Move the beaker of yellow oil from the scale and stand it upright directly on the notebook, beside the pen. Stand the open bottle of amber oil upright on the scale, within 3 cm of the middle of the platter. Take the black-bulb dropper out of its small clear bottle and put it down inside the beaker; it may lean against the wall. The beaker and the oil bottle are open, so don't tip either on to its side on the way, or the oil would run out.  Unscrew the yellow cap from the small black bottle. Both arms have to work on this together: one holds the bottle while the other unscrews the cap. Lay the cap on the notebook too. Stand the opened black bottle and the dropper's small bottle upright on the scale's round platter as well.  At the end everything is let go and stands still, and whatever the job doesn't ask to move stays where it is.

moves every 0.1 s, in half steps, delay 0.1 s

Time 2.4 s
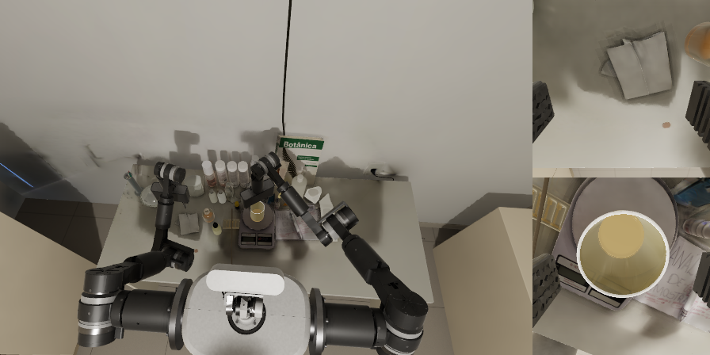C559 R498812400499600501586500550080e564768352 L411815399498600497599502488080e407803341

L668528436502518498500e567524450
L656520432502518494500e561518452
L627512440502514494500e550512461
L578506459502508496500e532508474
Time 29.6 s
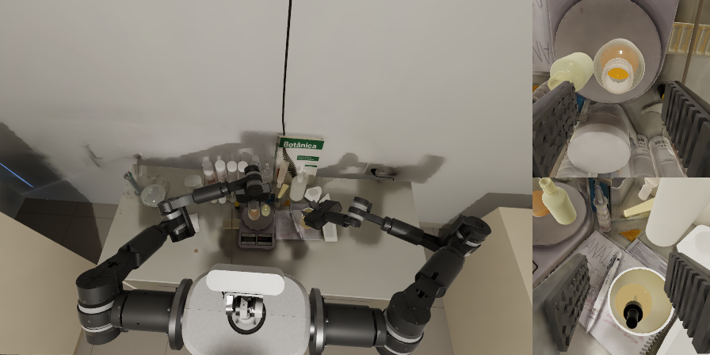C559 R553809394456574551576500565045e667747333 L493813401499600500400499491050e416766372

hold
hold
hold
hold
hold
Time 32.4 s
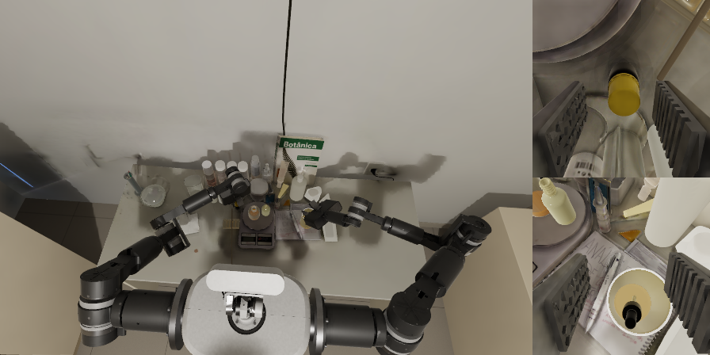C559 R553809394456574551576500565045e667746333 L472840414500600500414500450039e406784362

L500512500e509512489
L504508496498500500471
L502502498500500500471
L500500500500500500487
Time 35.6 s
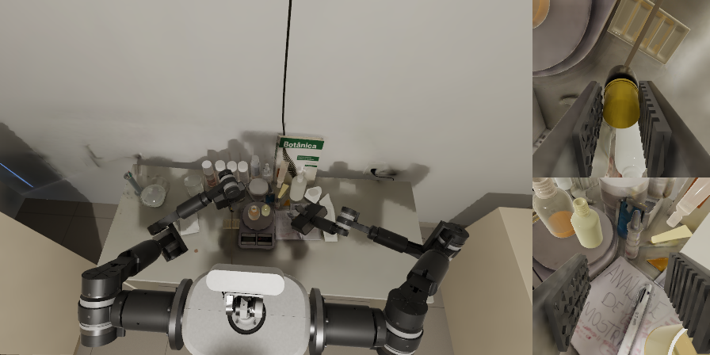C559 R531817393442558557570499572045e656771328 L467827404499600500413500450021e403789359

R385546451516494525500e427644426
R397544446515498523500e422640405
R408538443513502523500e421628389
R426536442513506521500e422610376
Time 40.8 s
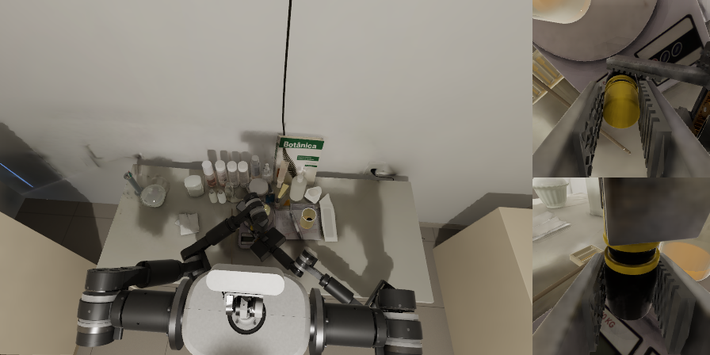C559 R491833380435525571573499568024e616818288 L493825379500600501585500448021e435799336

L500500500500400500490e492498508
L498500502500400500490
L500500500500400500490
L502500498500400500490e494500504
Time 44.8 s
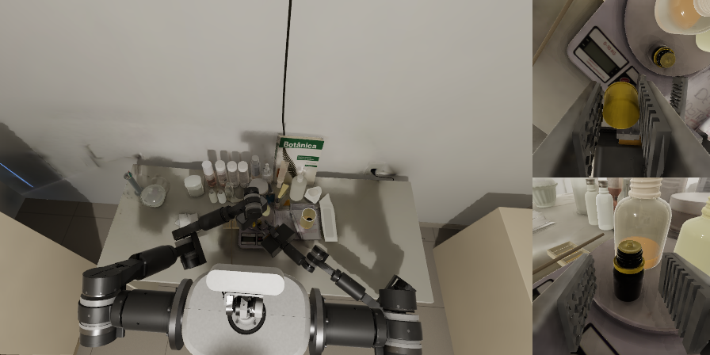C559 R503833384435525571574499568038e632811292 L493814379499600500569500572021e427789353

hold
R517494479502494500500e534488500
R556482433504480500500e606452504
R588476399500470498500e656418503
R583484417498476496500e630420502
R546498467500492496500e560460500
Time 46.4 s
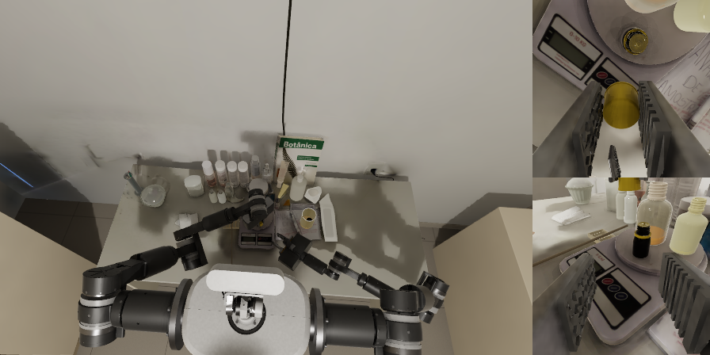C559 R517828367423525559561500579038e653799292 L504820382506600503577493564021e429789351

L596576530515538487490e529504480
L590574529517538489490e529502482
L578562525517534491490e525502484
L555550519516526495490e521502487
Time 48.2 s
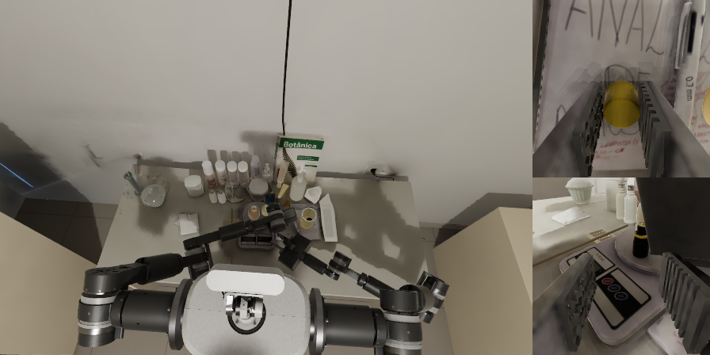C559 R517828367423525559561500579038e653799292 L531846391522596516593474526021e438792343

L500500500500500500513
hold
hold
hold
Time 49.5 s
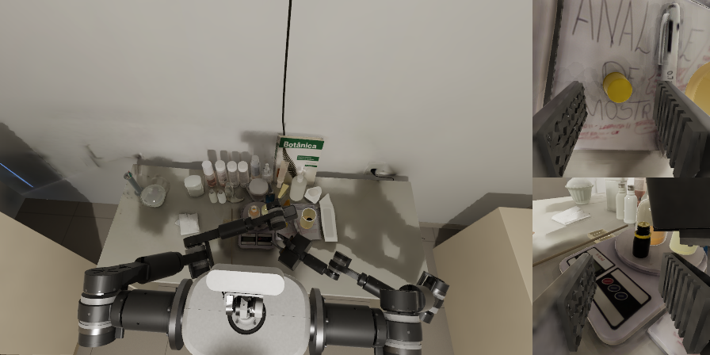C559 R517828367423525559561500579038e653799292 L530839391522596516593474526040e438790345

L500480502
L500474500
L502472500
L502472502
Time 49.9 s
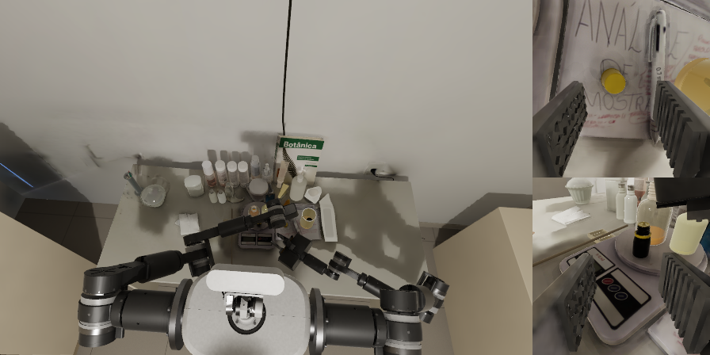C559 R517828367423525559561500579038e653799292 L530835391522596516593474526040e438789346

L500480502
L500492502
hold
hold
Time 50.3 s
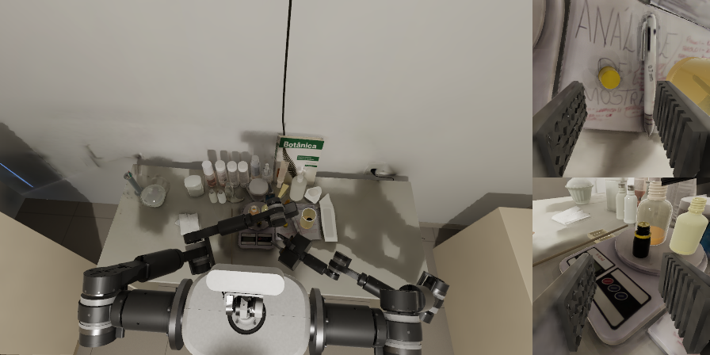C559 R517828367423525559561500579038e653799292 L530831391522596516593474526040e438787348

hold
hold
hold
hold
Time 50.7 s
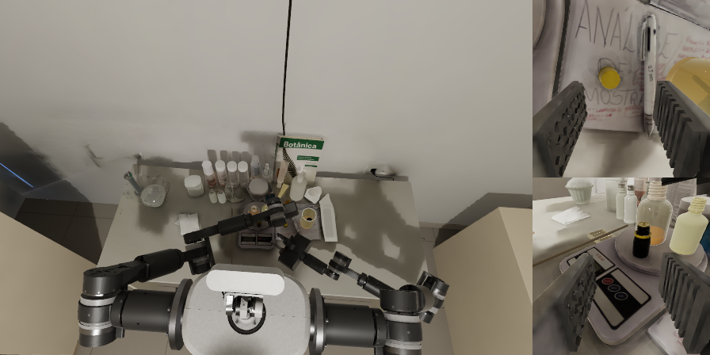C559 R517828367423525559561500579038e653799292 L530831391522596516593474526040e438787348

hold
hold
hold
hold
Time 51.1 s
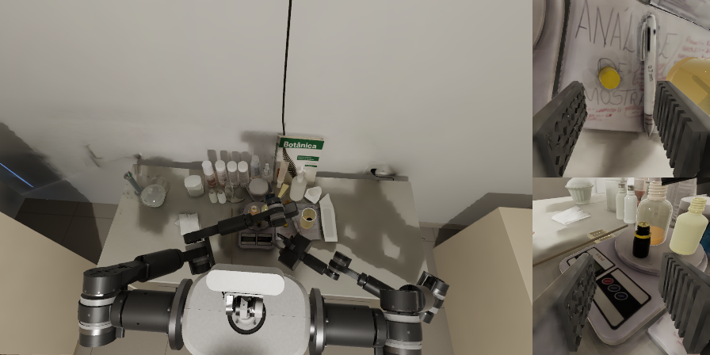C559 R517828367423525559561500579038e653799292 L530831391522596516593474526040e438787348

hold
hold
hold
hold
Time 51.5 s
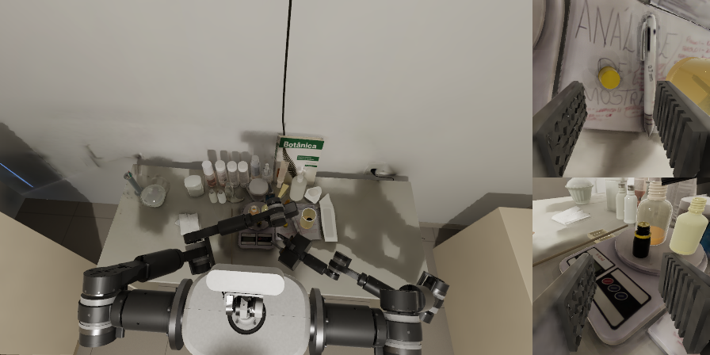C559 R517828367423525559561500579038e653799292 L530831391522596516593474526040e438787348

done
